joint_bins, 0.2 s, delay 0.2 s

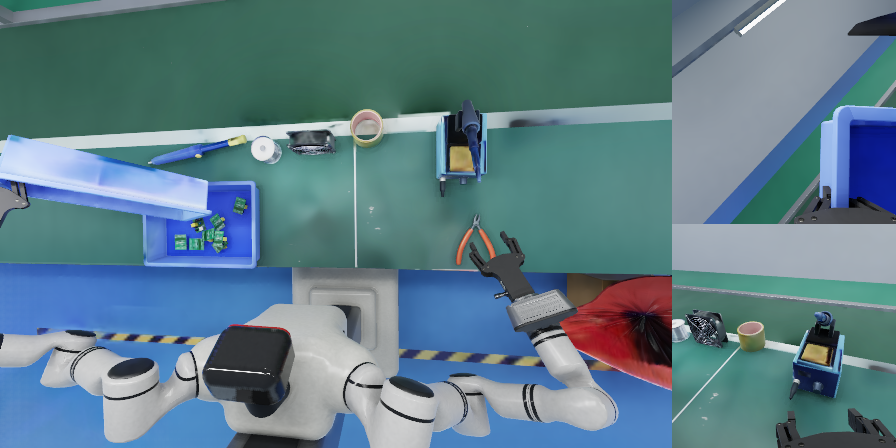R joints -18 102 -20 -99 -93 -109 119, 230 -427 181, 75 29 -60, 36 -93 0, 62. L joints -3 -69 22 85 87 89 -106, 390 484 443, 94 -23 -26, -35 -68 -65, 5. Camera 294 -203 933, -2 16 -99, -1 -99 -16

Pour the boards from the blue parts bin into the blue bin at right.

128 128 128 128 128 128 128 255 137 111 109 126 112 133 151 0
